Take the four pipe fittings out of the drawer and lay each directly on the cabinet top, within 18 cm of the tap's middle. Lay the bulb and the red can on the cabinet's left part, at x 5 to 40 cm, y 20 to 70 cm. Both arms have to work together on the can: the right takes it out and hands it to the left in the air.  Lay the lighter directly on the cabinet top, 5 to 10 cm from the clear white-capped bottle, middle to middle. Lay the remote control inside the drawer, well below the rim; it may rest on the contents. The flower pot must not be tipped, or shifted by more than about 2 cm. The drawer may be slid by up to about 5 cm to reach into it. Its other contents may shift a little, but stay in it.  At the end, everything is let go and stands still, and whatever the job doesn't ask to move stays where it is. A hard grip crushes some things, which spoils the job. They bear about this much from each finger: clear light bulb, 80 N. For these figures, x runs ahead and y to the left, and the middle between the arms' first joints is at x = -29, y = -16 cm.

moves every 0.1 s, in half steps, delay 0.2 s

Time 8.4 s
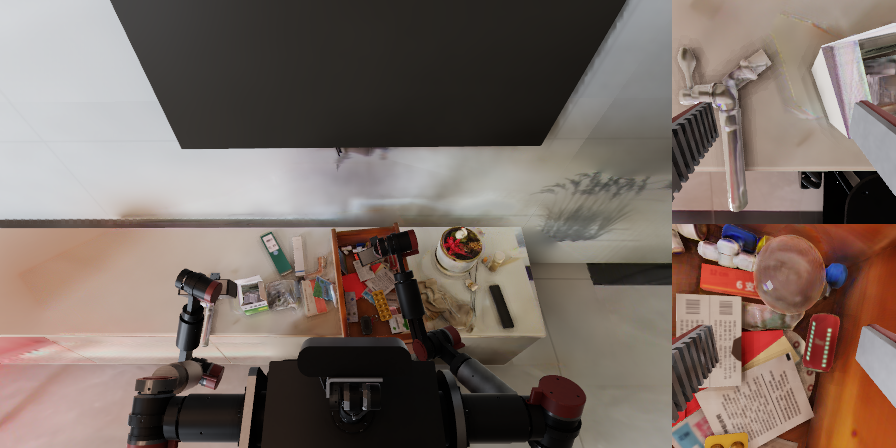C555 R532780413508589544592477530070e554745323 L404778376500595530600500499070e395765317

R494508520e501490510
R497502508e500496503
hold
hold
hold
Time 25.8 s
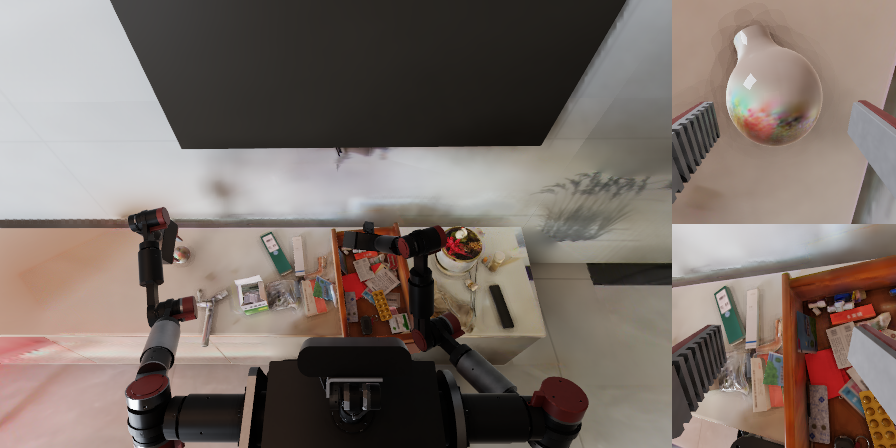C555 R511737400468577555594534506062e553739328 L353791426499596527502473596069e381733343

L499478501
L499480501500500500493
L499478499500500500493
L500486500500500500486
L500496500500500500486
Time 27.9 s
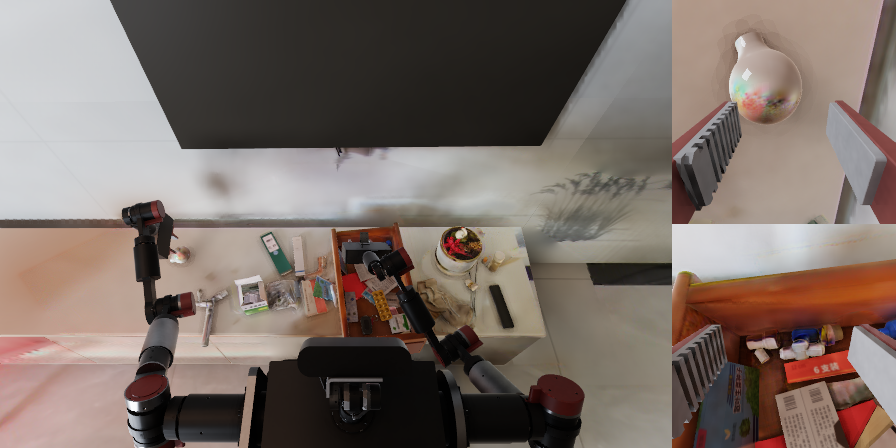C555 R516777422490567573599509505062e569756322 L353783426499596527501473596045e380730345

R511560498505496493500e522518485
R504524499e507506496
hold
hold
hold
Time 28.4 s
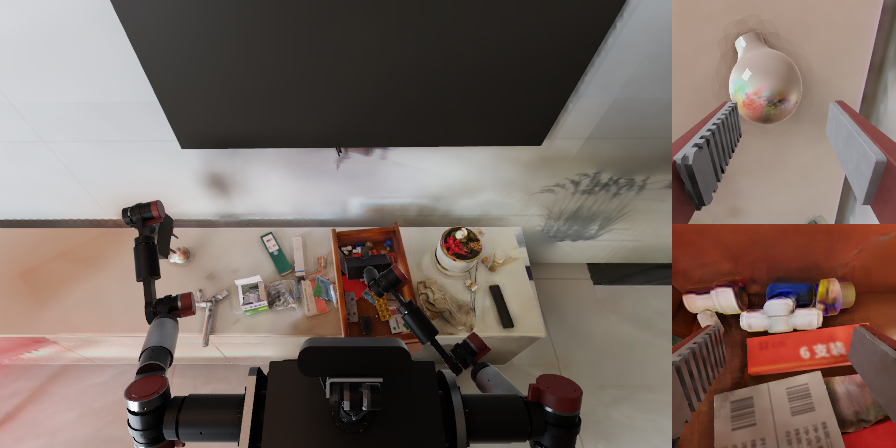C555 R519795422493565576600500509062e575761318 L353783426499596527501473596045e380730345

hold
R497504511499498501500
R492508521499494501500
R495506515
R498506515
R498512521
R497508517
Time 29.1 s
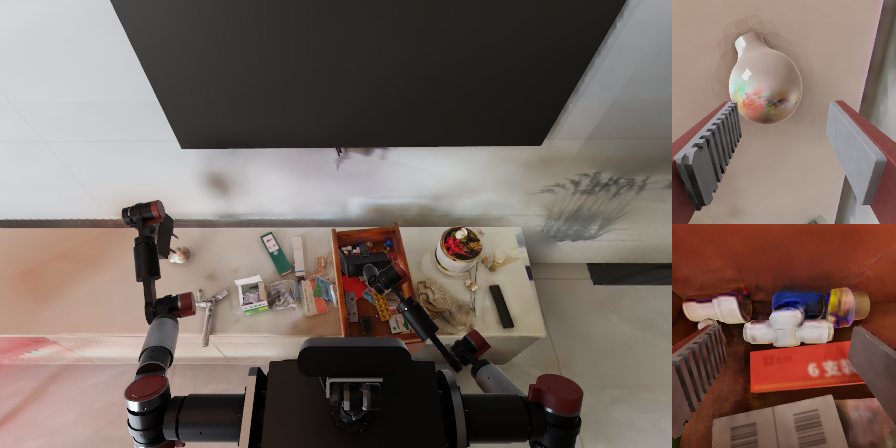C555 R518796425491565576599501512062e575760320 L353783426499596527501473596045e380730345

R495508513
R498512515
R498508510
hold
R500502500500500500490
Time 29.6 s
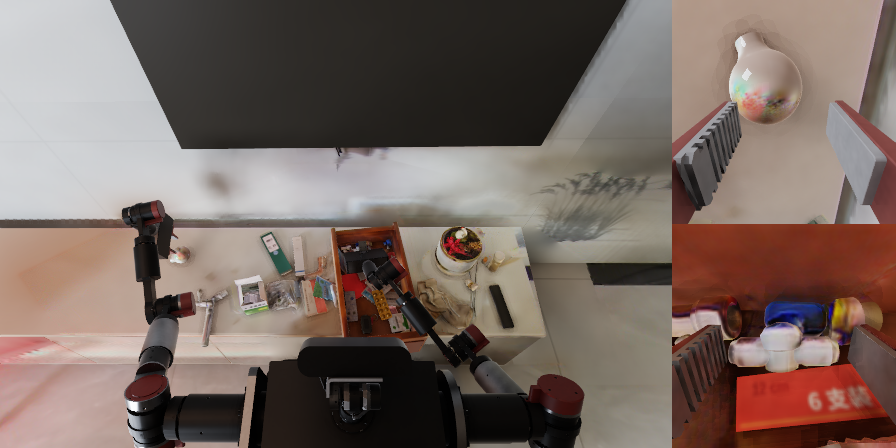C555 R517798430491564576599500512062e574758322 L353783426499596527501473596045e380730345

R500502500500500500490
R500502500500500500481
R500500500500500500483
R500500500500500500487
R501500499500500500490
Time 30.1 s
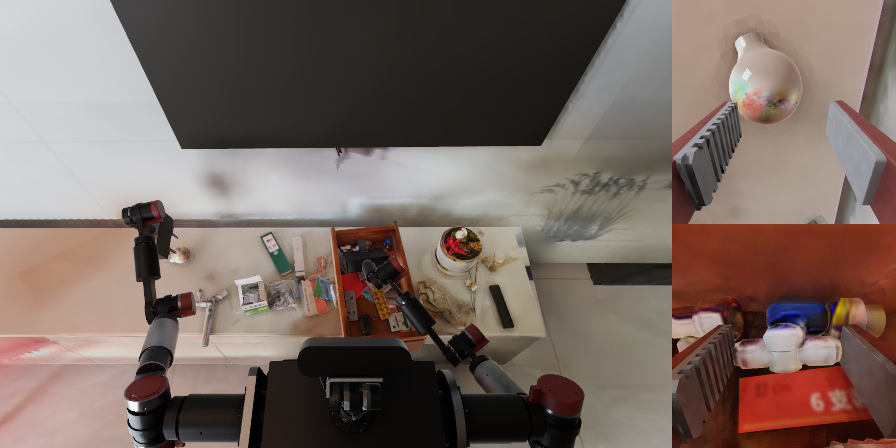C555 R517798430490564576599501512052e574758322 L353783426499596527501473596045e380730345

R500500500500500500490
R500490494
R502480487
R500484489
R500484489
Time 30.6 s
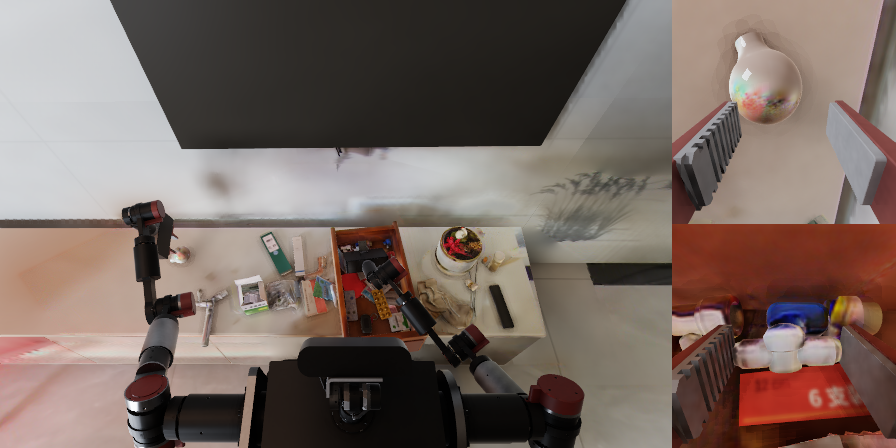C555 R517797429490564576599501512052e574758322 L353783426499596527501473596045e380730345

R502478487
R502476485
R502476485
R502476485
R502482490
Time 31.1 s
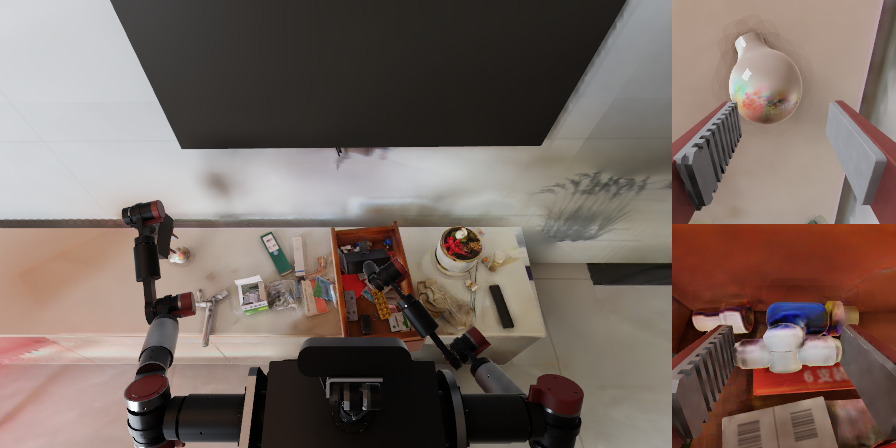C555 R517792425490564576599501512051e575759321 L353783426499596527501473596045e380730345

R500492494
hold
hold
hold
R499488499497502503490e497496503
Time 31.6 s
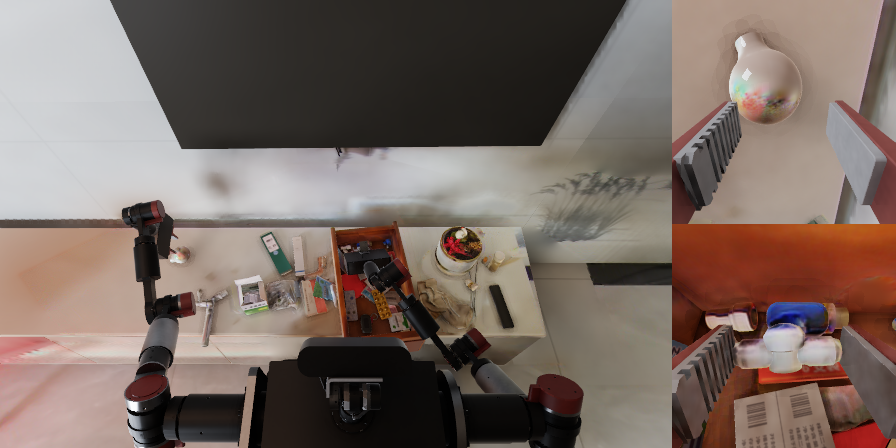C555 R517789423490564576599501512051e575759321 L353783426499596527501473596045e380730345

R492462494493504510490e490486512
R482430487485506519490e481476523
R469402472481506526490e472464531
R463386458478502529490e468458533
R461384446476498527490e468456530
R464394441479494525490e471458527
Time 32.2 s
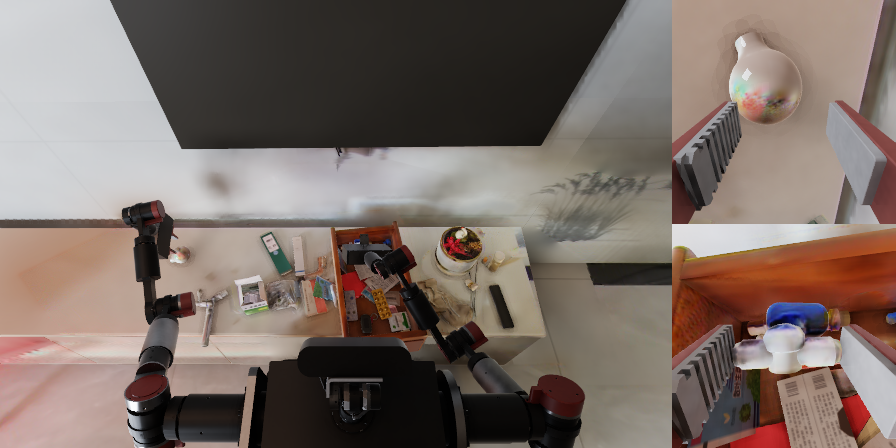C555 R514774419484572567598517506051e571754325 L353783426499596527501473596045e380730345

R471416445484492521490e478466520
R484448465490494512490e487478512
R493478487e494490505
R497496497
hold
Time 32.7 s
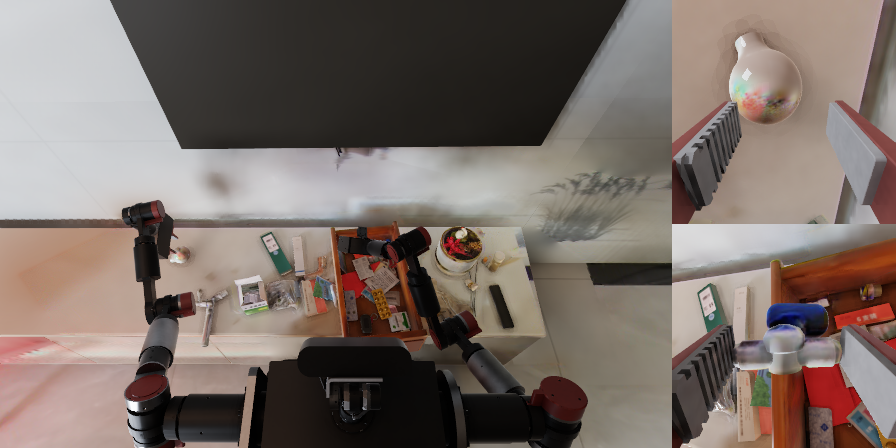C555 R507753407468577555594534507051e565746330 L353783426499596527501473596045e381730345

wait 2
L537506507500506494500e511502503
L636520524504518475500e542514507
L761524534508532449500e582528512
L860508521510544428500e616536507
L722496504505528455500e572520504
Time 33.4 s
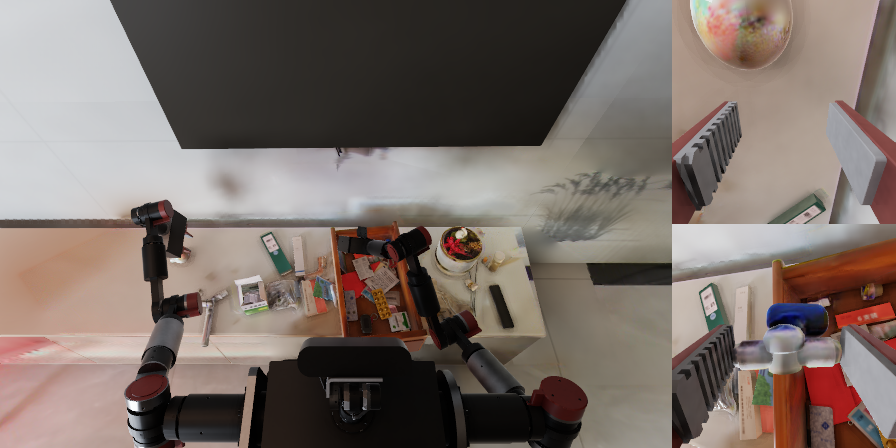C555 R507753407468577555594534507051e565746331 L373785430515595528506471595045e387732345

L745468482506530448500e585520498
L853420454510544423500e626526486
L744440460505532446500e588516489
L702420447505526449500e581508485
L744374421507532431500e607508474
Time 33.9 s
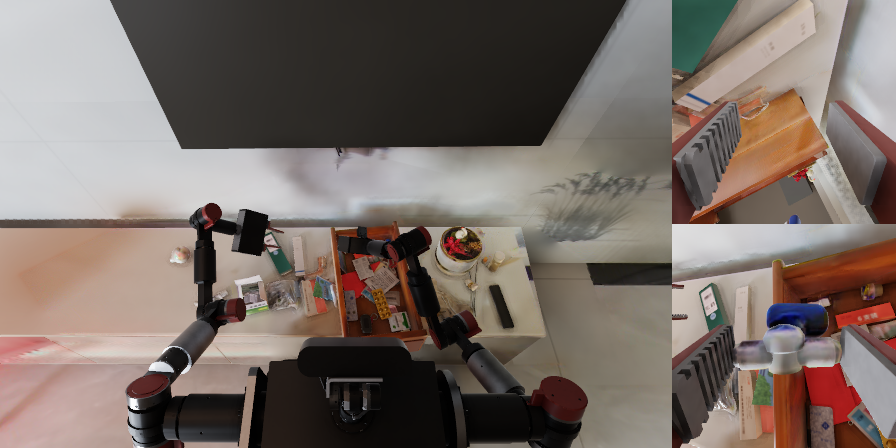C555 R507753407468577555594534507051e565746331 L451777426571567519517457589045e414739345

L721366412505532435500e604502471
L620414444503518462500e560500480
L543466476502506485500e522500491
L507496496
hold
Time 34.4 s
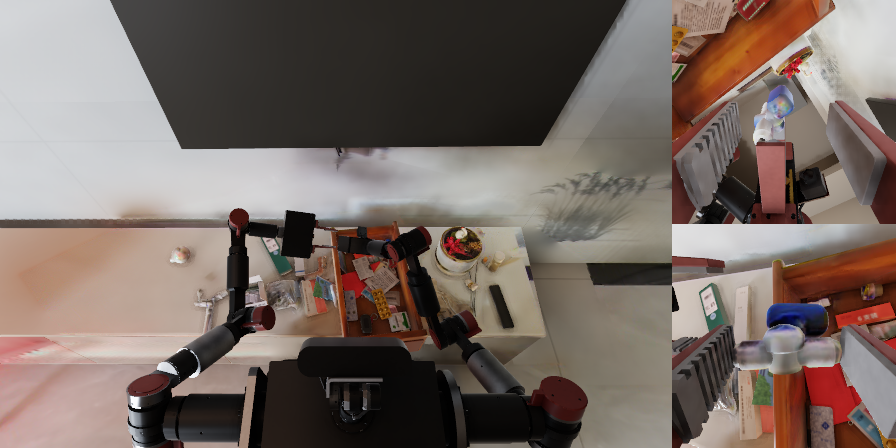C555 R507753407468577555594534507051e565746331 L496752411596529503513447583045e433740340

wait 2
L511502498
L524506497
L528506495
L527506497
Re486500491 L520506498
